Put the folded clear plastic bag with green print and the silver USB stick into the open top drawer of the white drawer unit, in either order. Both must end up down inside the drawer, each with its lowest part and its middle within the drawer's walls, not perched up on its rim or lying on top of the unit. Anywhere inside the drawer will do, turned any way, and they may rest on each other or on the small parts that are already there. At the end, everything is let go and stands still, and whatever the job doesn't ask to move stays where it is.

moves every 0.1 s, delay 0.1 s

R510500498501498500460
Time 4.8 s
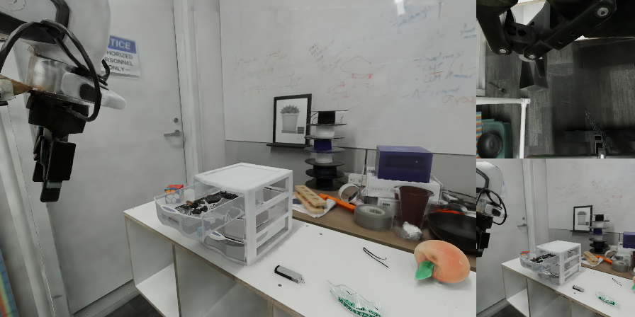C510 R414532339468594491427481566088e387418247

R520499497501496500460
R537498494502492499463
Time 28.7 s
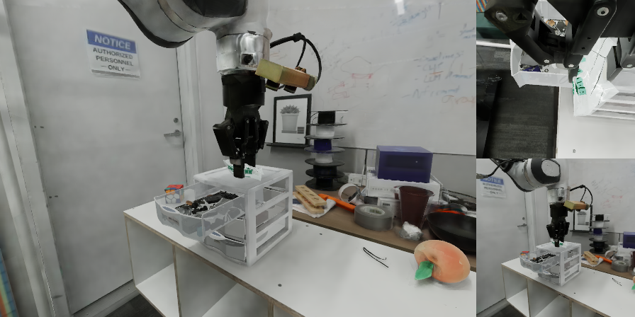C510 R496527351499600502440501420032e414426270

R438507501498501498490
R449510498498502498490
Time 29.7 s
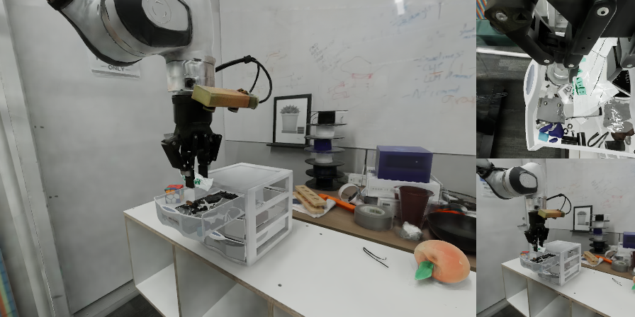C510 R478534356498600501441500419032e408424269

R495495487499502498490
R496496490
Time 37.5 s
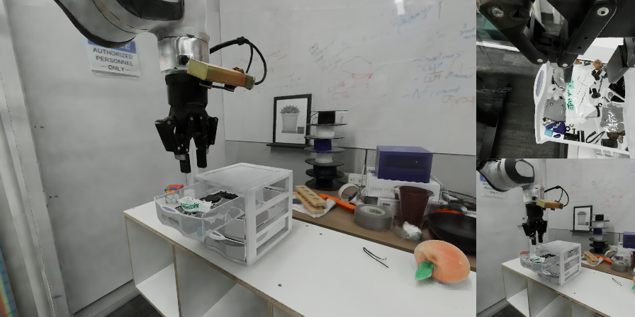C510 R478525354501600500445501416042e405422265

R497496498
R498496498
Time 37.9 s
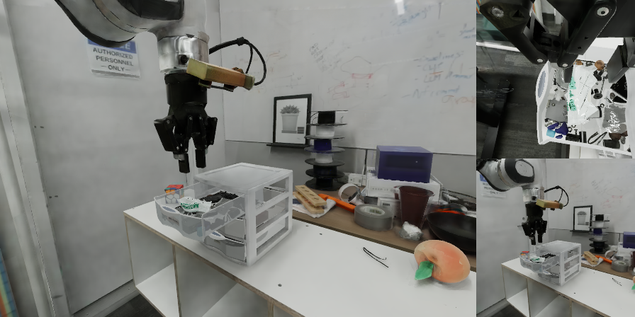C510 R477525353501600500445500416042e404422265

R499498499
hold
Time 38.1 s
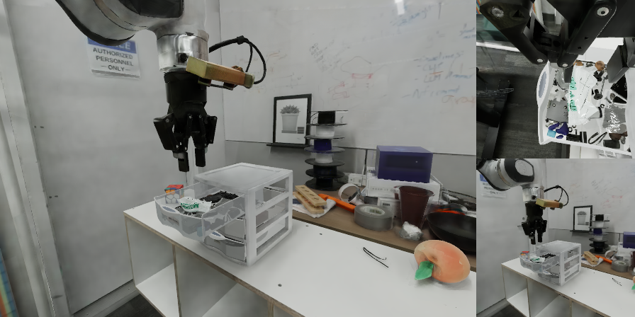C510 R477524353501600500445500416042e404422265

hold
hold
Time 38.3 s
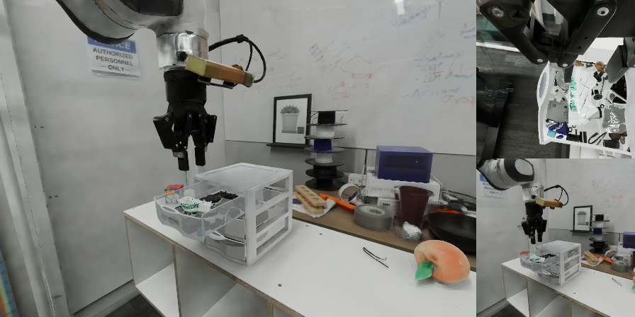C510 R477524353501600500445500416042e404422265

hold
hold
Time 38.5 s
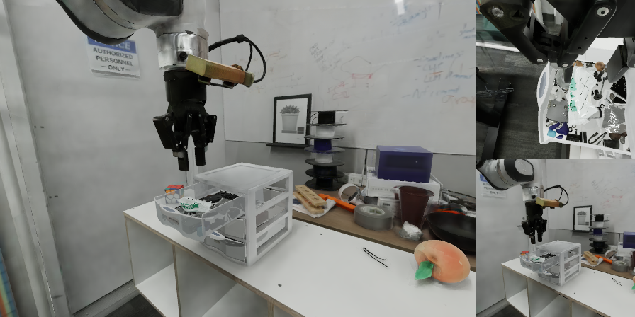C510 R477524353501600500445500416042e404422265

hold
hold
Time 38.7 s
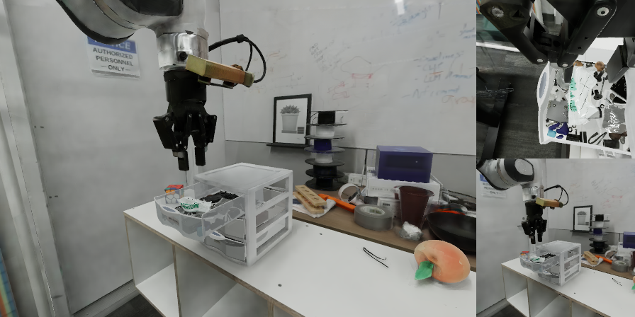C510 R477524353501600500445500416042e404422265

hold
hold
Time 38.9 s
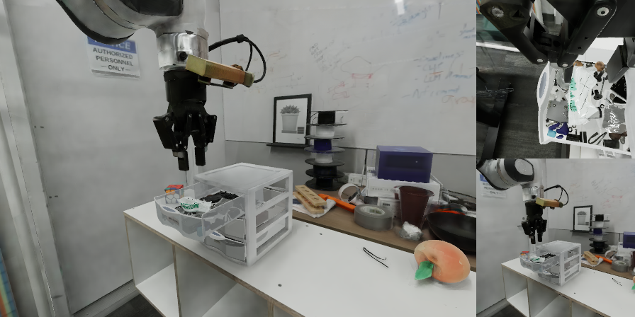C510 R477524353501600500445500416042e404422265

hold
hold
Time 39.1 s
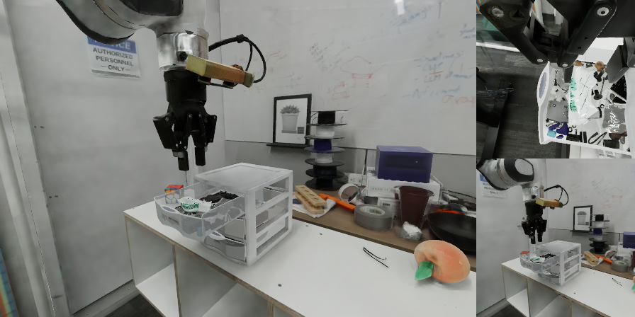C510 R477524353501600500445500416042e404422265

hold
hold
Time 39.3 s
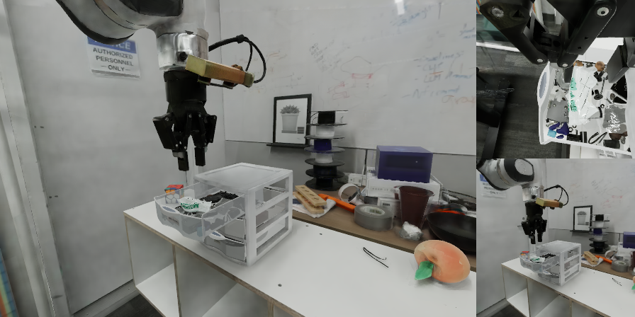C510 R477524353501600500445500416042e404422265

done
